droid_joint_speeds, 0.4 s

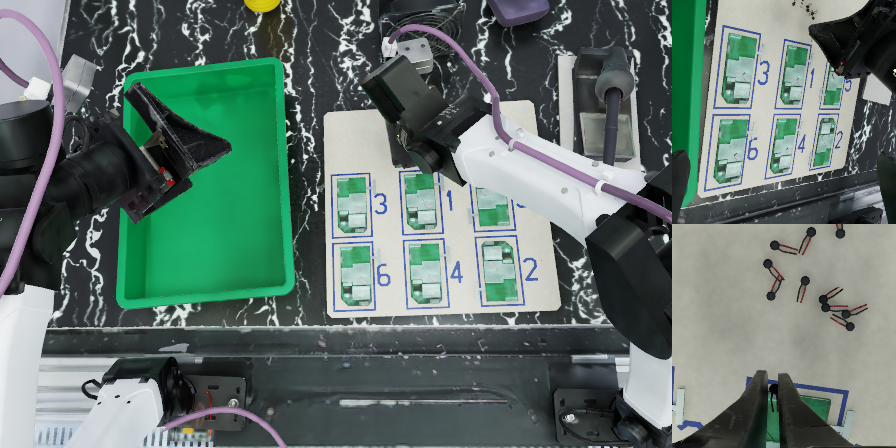R joints 42 116 82 -26 15 26, 370 -16 57, 55 13 -83, 21 -98 -1, 3. L joints 4 56 60 -47 28 -36, 258 228 257, 68 -41 -61, 19 -71 68, 87. Camera 3 11 850, 29 9 -95, 4 -100 -8

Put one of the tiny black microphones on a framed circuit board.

[0.28, -0.12, -0.13, -0.09, 0.14, 0.27, 0.99, 0.00, 0.00, 0.00, 0.00, 0.00, 0.00, 0.01]
